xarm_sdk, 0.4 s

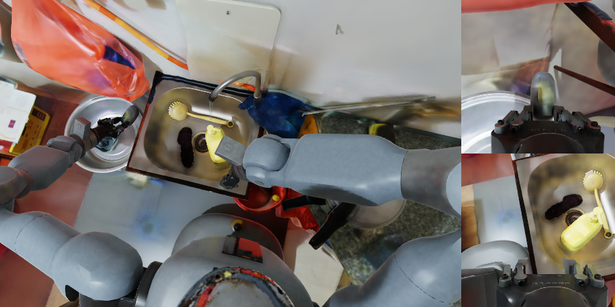R 281 75 198, 0 30 -95, 98 -21 -7, 54. L 440 532 -98, 67 -26 -70, -32 -95 5, 30. Camera 150 30 1061, 21 5 -98, 23 -97 0
right.set_servo_cartesian([280.7, 75.0, 198.3, -176.0, -16.9, 77.0])
right.set_gripper_position(447)
left.set_servo_cartesian([440.4, 532.4, -97.8, 175.7, -45.8, -15.5])
left.set_gripper_position(250)

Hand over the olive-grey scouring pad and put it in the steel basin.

right.set_servo_cartesian([280.6, 75.1, 198.3, -176.0, -16.9, 76.9])
right.set_gripper_position(456)
left.set_servo_cartesian([384.9, 565.4, -244.8, 179.5, -42.3, 1.3])
left.set_gripper_position(199)
